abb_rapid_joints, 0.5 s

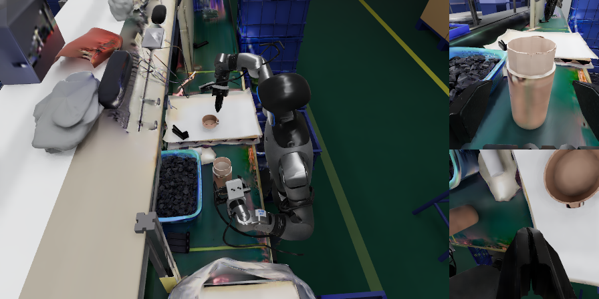R joints -104 -98 108 30 95 79 51, 205 -303 146, 17 48 -86, -26 -82 -51, 0. L joints 3 30 13 -36 -26 24 -68, 188 55 131, 23 -97 -10, -97 -23 0, 82. Camera 227 626 939, -4 -66 -75, -100 6 0
T_ROB_R: MoveAbsJ [-104.3,-97.7,108.5,30.1,95.0,79.3,51.1], vmax, fine, tool0;
T_ROB_R: g_MoveTo 0.0;
T_ROB_L: MoveAbsJ [2.8,30.3,12.7,-35.6,-25.7,23.8,-68.4], vmax, fine, tool0;
T_ROB_L: g_MoveTo 81.8;

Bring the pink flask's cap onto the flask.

T_ROB_R: MoveAbsJ [-107.9,-93.8,105.0,24.2,90.7,77.8,37.4], vmax, fine, tool0;
T_ROB_R: g_MoveTo 81.8;
